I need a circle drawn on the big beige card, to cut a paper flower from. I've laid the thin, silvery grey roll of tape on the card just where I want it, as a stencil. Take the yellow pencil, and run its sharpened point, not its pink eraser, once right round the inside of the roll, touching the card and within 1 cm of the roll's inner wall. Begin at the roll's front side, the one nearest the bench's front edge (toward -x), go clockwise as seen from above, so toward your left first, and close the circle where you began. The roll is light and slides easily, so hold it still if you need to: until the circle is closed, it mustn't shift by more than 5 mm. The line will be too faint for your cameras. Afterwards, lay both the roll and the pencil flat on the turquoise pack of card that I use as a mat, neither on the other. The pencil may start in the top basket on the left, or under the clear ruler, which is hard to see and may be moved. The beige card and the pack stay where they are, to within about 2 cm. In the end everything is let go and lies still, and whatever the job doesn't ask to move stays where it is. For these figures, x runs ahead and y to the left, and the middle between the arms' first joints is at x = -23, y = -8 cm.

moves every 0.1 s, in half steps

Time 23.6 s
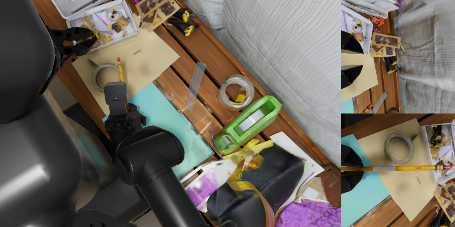C580 R467753299491584554599500516006e515666204 L447733342572552546553500415018e340645302

R474488515525474506494 L493508490501498498493
R473490512525472506494 L493508490500498497492
R477494510524474505494 L493506492501498498495e500504507
R477494510522474507494 L494508491500498500495e500504510
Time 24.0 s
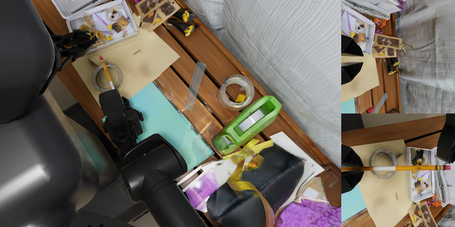C580 R461750303474571566593500536006e517663202 L445735340572551547555500416008e340645301

R476494512523474510494 L496508489
R479496514520476510494 L502510481500498497493
R479500514520476510494 L508512476501498498495
R475510526517482508494e483522520 L518516466
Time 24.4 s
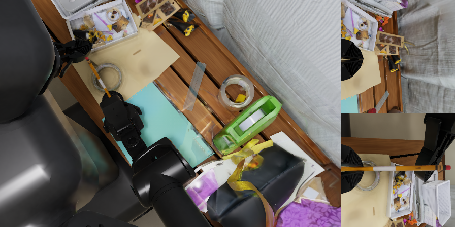C580 R455749307457557570585500552006e517664204 L446737336572550548555500417000e341647300

R476526532508488503494 L525516464e514522501
R468530543503496502494 L520510473e509518512
R470536550 L514504485
R480524530 L505502494
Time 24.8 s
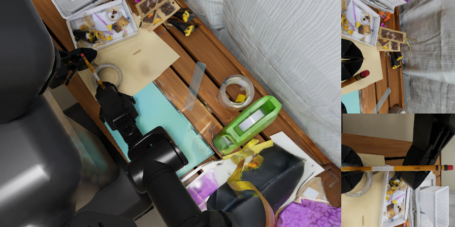C580 R449755315454555570583500555006e511670212 L448739332572550549556501417000e343650301

R480524530 L506498492
R473534540 L505498496
R474526535 L505498496e500504517
R484520521 L505498496e498504519
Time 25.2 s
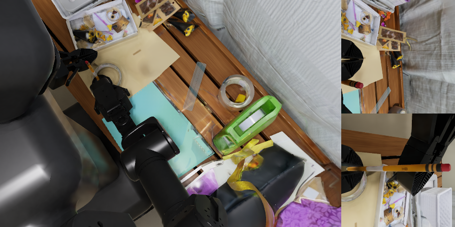C580 R445760321454555570583500555006e506674219 L448739332572550549556501417000e343650302

R493510510e482510504 L492498514
R495502504e488506496 L477500530
L477502530
L480502527
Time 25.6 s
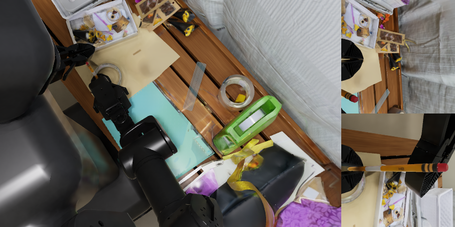C580 R444761322454555570583500555006e504675219 L446738336573549548555499417000e342649305

L480502527
L478502529
L483502522
L486504519
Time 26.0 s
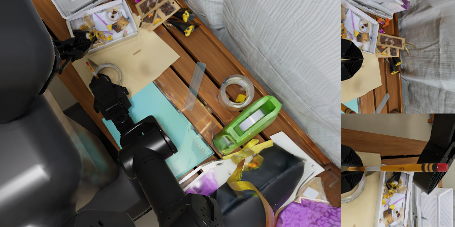C580 R444761322454555570583500555006e504675219 L444738340573549548555499417000e341648307

L487504518
L485502516
L485502516
L487502518
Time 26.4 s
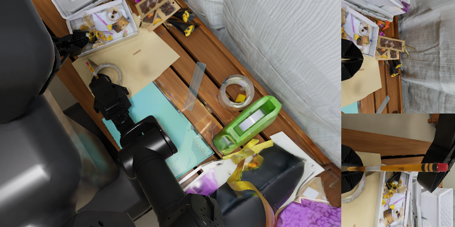C580 R444761322454555570583500555006e504675219 L442738342573549548555499417000e340647308

L489504514
L491504508
L494502505
L495502506
L495502506
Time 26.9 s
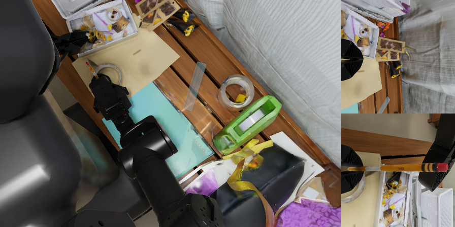C580 R444761322454555570583500555006e504675219 L441739343573550548555500417000e340647309

L496502505
L498502503
hold
hold
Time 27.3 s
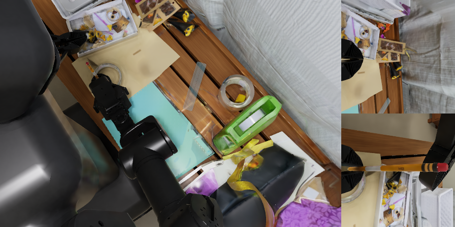C580 R444761322454555570583500555006e504675219 L441739343572550548555500417000e340647309

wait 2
R497504500
R494508498
R491506498
R491508498502500501494
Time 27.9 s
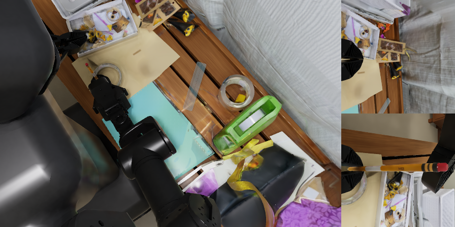C580 R444762322454555570583500555006e503675219 L441739343572550548555500417000e340647309

R491510498
R494510495
R495508496
R496510499502500501494
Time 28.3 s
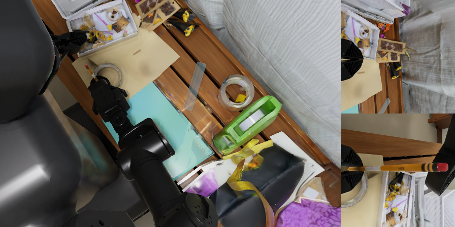C580 R443764322454554570584500555006e501676220 L441739343572550548555500417000e340647309

R496508499
R498510499
R498512499
R498508499
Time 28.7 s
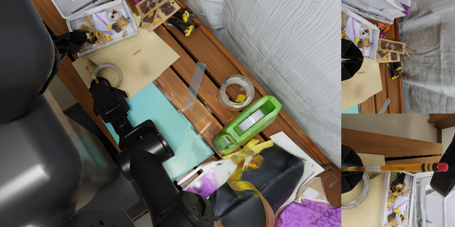C580 R443766321454554571584500555006e499677221 L441739343572550548555500417000e340647309

R498508499502498501494
R499510502
R500510500
R500504500
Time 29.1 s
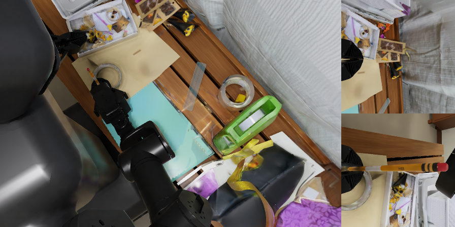C580 R443768321453553570583500556006e498677222 L441739343572550548555500417000e340647309

R499502502e488504496
R499504502e488506496
hold
R499502502
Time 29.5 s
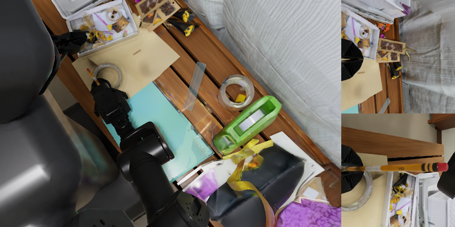C580 R443769321453553571583500556006e496678221 L441739343572550548555500417000e340647309

hold
R500502500
R500504500
R500500500
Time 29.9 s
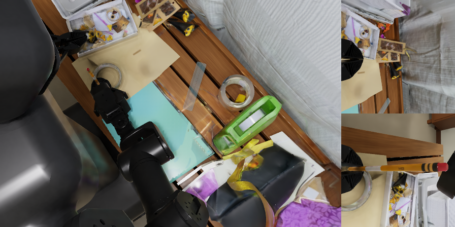C580 R442769322453552571583500556006e496678222 L441739343572550548555500417000e340647309

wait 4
R498502499
R497502498
R497502500
R495502504
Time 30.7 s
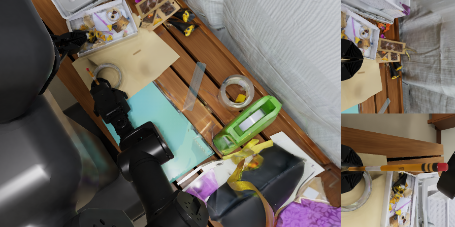C580 R442769322453553571583500556006e496678222 L441739343572550548555500417000e340647309

R493502510
R493502512
R495502516
R496502519
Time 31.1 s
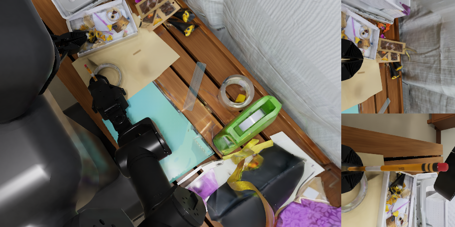C580 R441769324453553571583500556006e495679224 L441739343572550548555500417000e340647309

R499502524
R504502525
R510502527
R515502526
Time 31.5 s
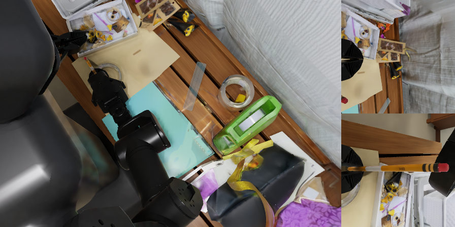C580 R441769330452552570583500556006e493679228 L441739343572550548555500417000e340647309

R519502524e488502513
R522502524e489502512
R523502520
R525502516
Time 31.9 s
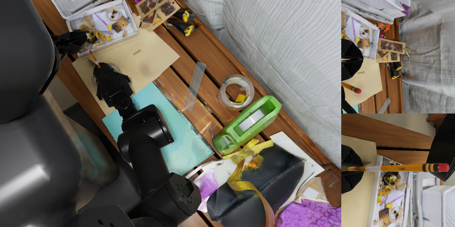C580 R444769334452552570583500556006e492679231 L441739343572550548555500417000e340647309

R532502511
R534504508
R533504502
R533504500
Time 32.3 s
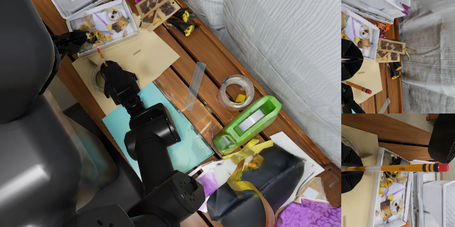C580 R449769335452552570583500556006e493678232 L441739343572550548555500417000e340647309

R535504494
R534504488
R530504483
R526504479
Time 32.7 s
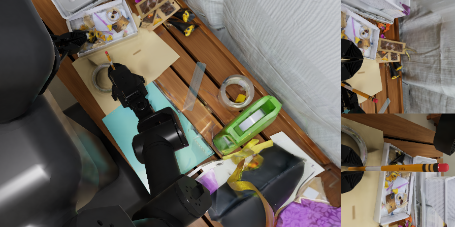C580 R455769333452552571583500556006e495678230 L441739343572550548555500417000e340647309

R520504477
R516504475
R512504471
R507504470e500502473
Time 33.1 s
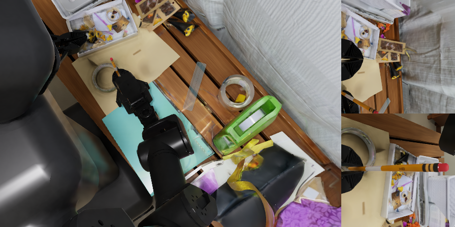C580 R458769328453552571583499556006e498677225 L441739343572550548555500417000e340647309

R499504472e496504472
R494504471
R490504470
R487504470
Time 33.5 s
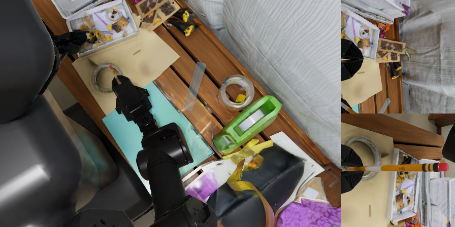C580 R457769323453552571583499555006e498677220 L441739343572550548555500417000e340647309

R480504473
R476504475
R472504477
R470502480
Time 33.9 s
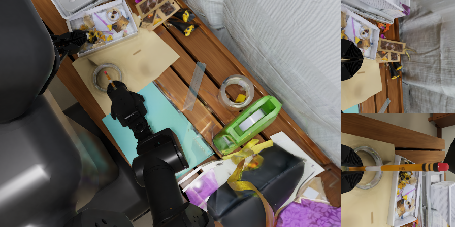C580 R454769319453552571583499555006e498678217 L441739343572550548555500417000e340647309

R468502483
R467502488
R466502495
R466502499
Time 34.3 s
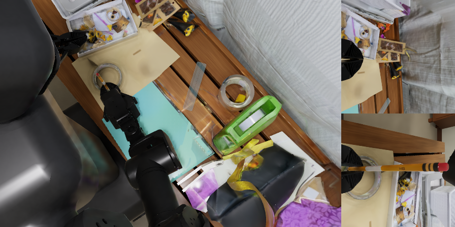C580 R449769318453553571583499555006e496678216 L441739343572550548555500417000e340647309

R465502506
R468502509
R475502514
R478502516
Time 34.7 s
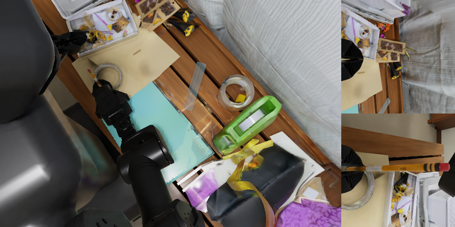C580 R443769321453553571583500556006e494679218 L441739343572550548555500417000e340647309

R482502517
R488502516
R495500514
R502496511
